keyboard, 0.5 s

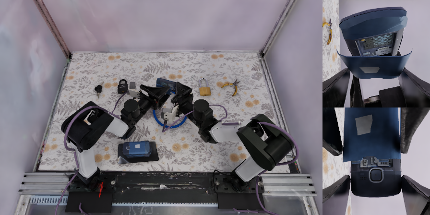R 53 770 536, -64 9 76, 4 -99 15, 57. L 5 774 532, 61 -5 79, -2 -100 -5, 58. Camera 950, -2 86 50, 100 2 0

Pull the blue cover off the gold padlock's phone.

R> x41 L> x41
